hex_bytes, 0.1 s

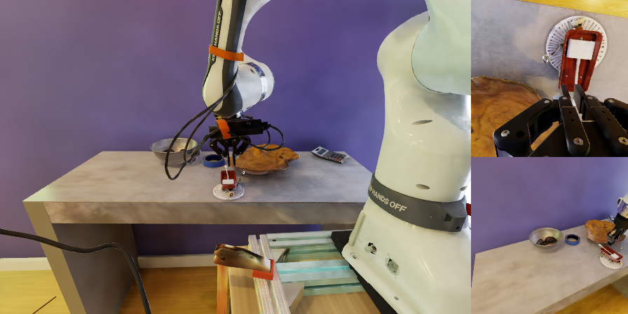R -14 291 679, 4 98 20, -99 7 -12, 13. Camera 387, 0 37 93, 100 0 0

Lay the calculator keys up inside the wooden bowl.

7A47628228257FC7FDD94
